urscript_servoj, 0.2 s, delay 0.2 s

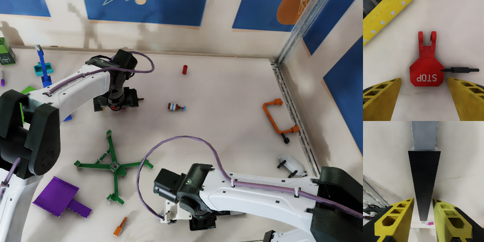R joints 58 91 47 -59 9 -30, 124 -158 13, 0 -27 -96, 100 0 0, 33. L joints -26 139 116 -52 -10 -32, 494 99 14, 31 4 -95, 14 -99 0, 83. Camera -1 -2 699, 53 -14 -84, -8 -99 12
servoj([1.0170, 1.5917, 0.8258, -1.0255, 0.1486, -0.5252]) # right
rq_move(164) # right
servoj([-0.4515, 2.4241, 2.0323, -0.9026, -0.1752, -0.5594]) # left
rq_move(27) # left

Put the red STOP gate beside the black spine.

rq_move(162) # right
servoj([-0.4518, 2.4324, 2.0410, -0.8924, -0.1753, -0.5525]) # left
rq_move(26) # left
